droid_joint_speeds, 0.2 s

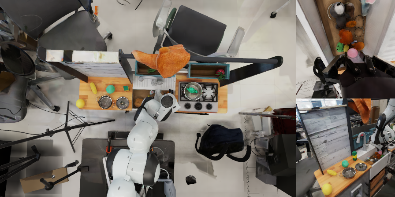R joints 1 78 -19 -80 28 165 64, 647 -240 -41, 12 -21 -97, 99 -3 13, 56. Camera 567 -58 1123, 5 -1 -100, 9 -100 1

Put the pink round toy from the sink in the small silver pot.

[-0.02, 0.07, 0.00, 0.09, 0.00, -0.03, 0.00, 0.36]
